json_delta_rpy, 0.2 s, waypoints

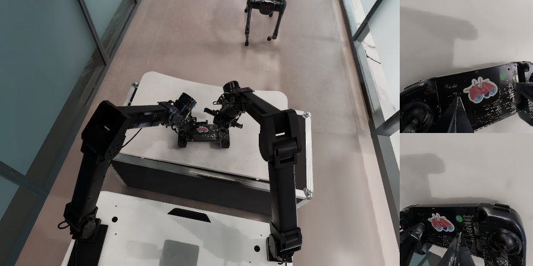R 439 -77 54, 3 40 -91, -12 -91 -40, 0. L 428 11 44, 34 -32 -89, -5 -95 32, 0. Camera -91 -45 904, 50 3 -86, 10 -100 3

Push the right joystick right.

{"right": {"position": {"x": 1.1, "y": -2.5, "z": 4.5}, "rotation": {"roll": -0.2, "pitch": -0.5, "yaw": 0.3}}, "left": {"position": {"x": -2.9, "y": -2.6, "z": -13.0}, "rotation": {"roll": -1.0, "pitch": -0.2, "yaw": -0.5}}}
